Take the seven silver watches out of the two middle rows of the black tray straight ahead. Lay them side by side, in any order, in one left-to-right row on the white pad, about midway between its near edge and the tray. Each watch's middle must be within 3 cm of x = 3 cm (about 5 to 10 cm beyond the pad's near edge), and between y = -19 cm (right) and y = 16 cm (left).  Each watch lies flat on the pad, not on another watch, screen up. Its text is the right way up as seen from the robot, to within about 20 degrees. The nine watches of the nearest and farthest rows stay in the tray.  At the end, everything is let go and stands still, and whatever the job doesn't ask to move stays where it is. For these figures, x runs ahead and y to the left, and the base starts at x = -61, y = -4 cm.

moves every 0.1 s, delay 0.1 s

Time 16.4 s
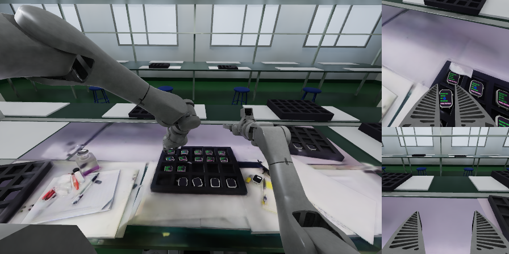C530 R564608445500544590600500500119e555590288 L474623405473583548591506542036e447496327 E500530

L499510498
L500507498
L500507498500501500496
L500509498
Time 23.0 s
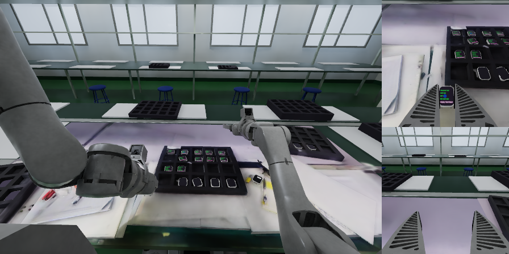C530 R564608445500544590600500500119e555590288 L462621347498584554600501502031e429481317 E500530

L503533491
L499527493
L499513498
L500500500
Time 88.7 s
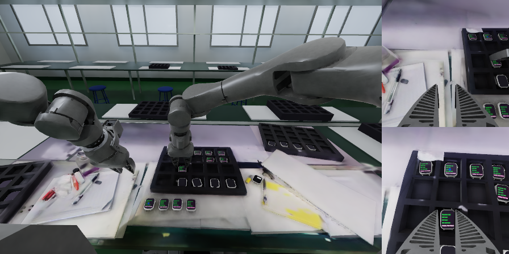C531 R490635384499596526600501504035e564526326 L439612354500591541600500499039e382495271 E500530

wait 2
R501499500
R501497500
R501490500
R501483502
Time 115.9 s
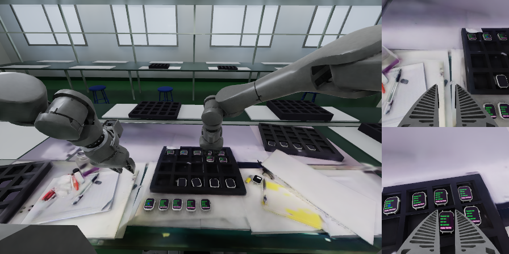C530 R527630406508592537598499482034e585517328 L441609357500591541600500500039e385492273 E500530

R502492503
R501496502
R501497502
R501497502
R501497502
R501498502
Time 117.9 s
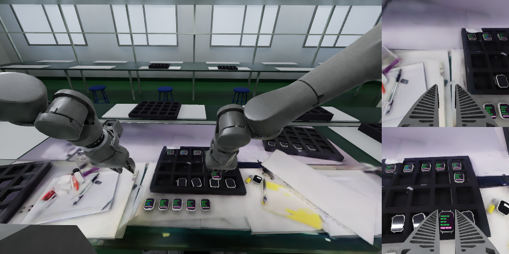C530 R530620362503589545600500494033e600504320 L441609357500591541600500500039e385492273 E500530

R498507443505494501500
R498522461503496500500
R499538476
R500535488e472514515
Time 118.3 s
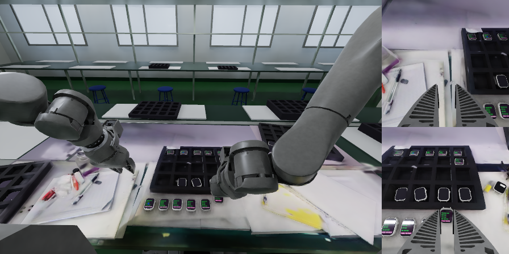C530 R529627347500587550600500499029e594503323 L441609357500591541600500500039e385492273 E500530

R500500500
R500500500
R499503500
R500507497
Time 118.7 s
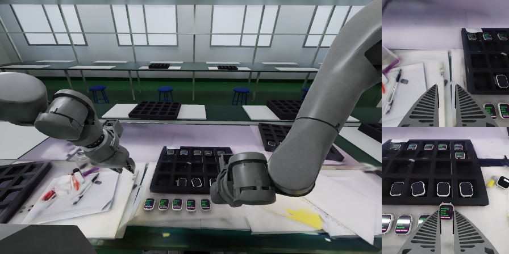C530 R530630346501587549600500499029e590504325 L441609357500591541600500500039e385492273 E500530

R499502500
Re505507500
Re505507500
R501502499
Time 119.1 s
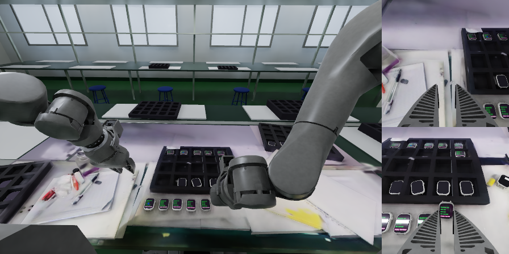C530 R530630346500587549600500499029e590505325 L441609357500591541600500500039e385492273 E500530

hold
hold
hold
hold
hold
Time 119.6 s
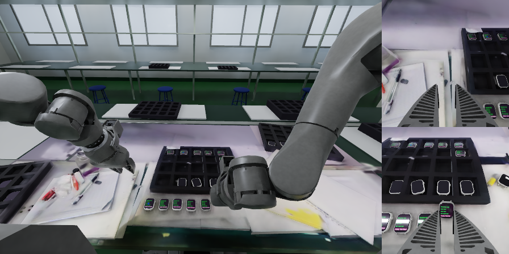C530 R529630346500587550600501499029e591506325 L441609357500591541600500500039e385492273 E500530

hold
hold
R500500500504502500516
R500500501508504500516
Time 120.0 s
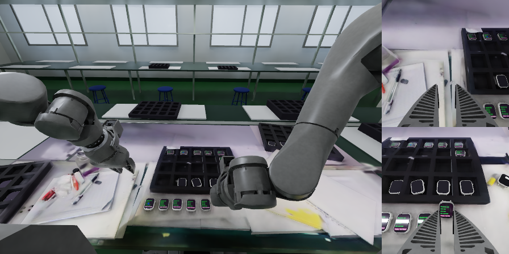C530 R530630346501586552600500498036e586507326 L441609357500591541600500500039e385492273 E500530

R498500499508504500509
R497499499508503500500
R499500498505501500500
R499501497
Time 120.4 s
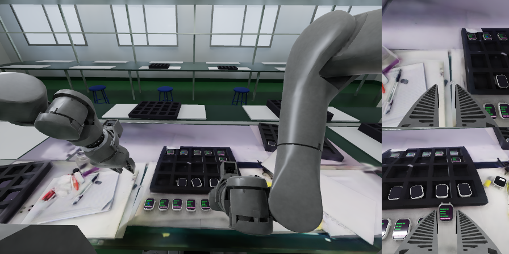C530 R529630346503580560600501494044e572509330 L441609357500591541600500500039e385492273 E500530

R500503501
R500504504
R500505505
R500505504e491496500
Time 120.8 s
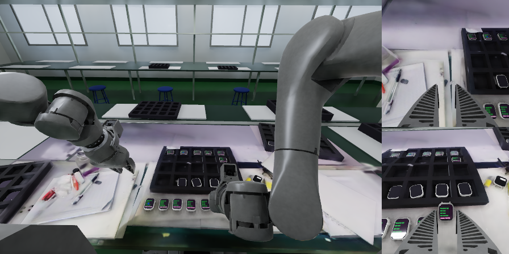C530 R529631347503580560600501494044e569510330 L441609357500591541600500500039e385492273 E500530

R500506504e488495501
R496501506
R496499506
R498500505
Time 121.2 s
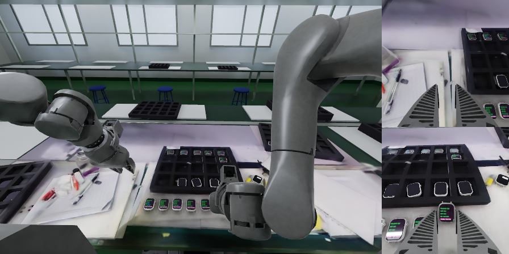C530 R530633348503580560600501494044e568509330 L441609357500591541600500500039e385492273 E500530

R498500503500501500485
R499500501500500500485
R499500500500500500492
R499500500500500500493
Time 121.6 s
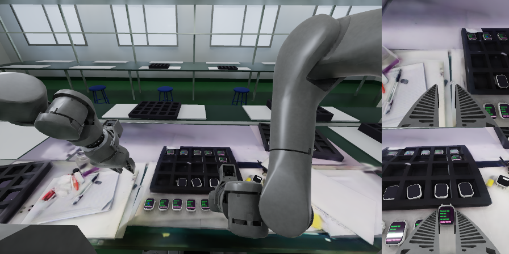C530 R530633349503580560600501494036e569508330 L441609357500591541600500500039e385492273 E500530

R499499500500500500493
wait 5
R500497498495500501490
R500494495490499501490
R501493496487499501490
R501495498487500501504
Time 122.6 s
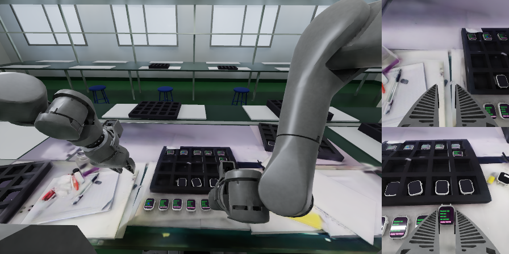C530 R529633345502587549600500496036e579503328 L441609357500591541600500500039e385492273 E500530

R500497500486500501500
R500498499485499501490
R499498499485499502490
R499499499486499502490
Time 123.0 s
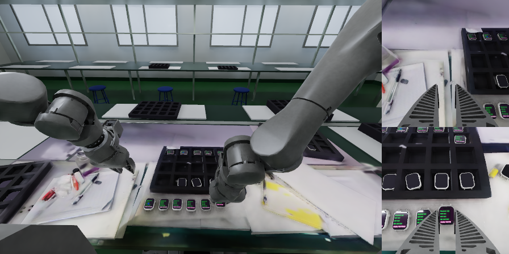C530 R530633343502595530600499497036e594499322 L441609357500591541600500500039e385492273 E500530

R499501500486499501504e524513491
R499502499485499501500e520519495
R503507496489500501490
R502508497495500501490
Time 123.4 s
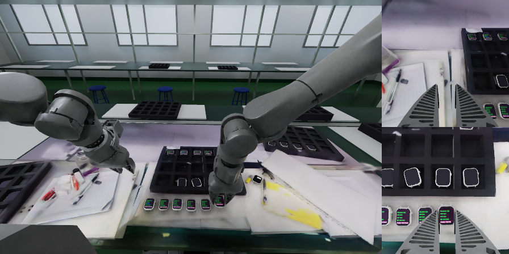C530 R529633343500599513600500498036e600501320 L441609357500591541600500500039e385492273 E500530

R500509497497500500504
R500509497
R500508496498500500500e504514501
R499505497498500501490e505512500
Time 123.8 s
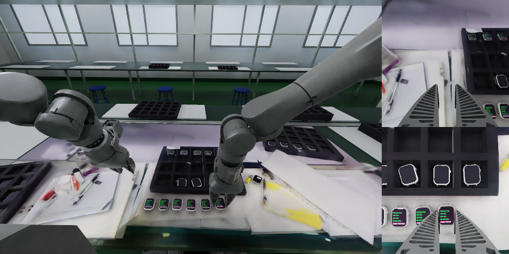C530 R529635342500599510600500498036e601503320 L441609357500591541600500500039e385492273 E500530

R501504498
R501502500500500500514
R500502500500500500505
R500502500
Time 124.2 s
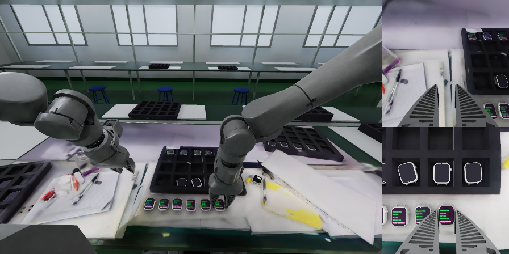C530 R529636341500600509600500498043e601505320 L441609357500591541600500500039e385492273 E500530

hold
hold
hold
hold
